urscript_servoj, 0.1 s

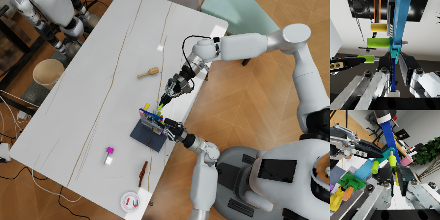R joints -140 -32 101 84 53 34 -37, 588 -61 263, 26 95 -19, 70 -5 71, 12. L joints 12 -65 52 -104 153 11 73, 582 -2 237, 90 -7 43, 8 100 -1, 17. Camera 450 205 1100, 13 -28 -95, -91 -41 0
servoj([-2.4504, -0.5593, 1.7674, 1.4597, 0.9281, 0.6015, -0.6491]) # right
rq_move(224) # right
servoj([0.2145, -1.1267, 0.9129, -1.8150, 2.6692, 0.1888, 1.2699]) # left
rq_move(214) # left

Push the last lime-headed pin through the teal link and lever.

servoj([-2.4558, -0.5624, 1.7725, 1.4626, 0.9224, 0.5962, -0.6420]) # right
rq_move(255) # right
rq_move(255) # left
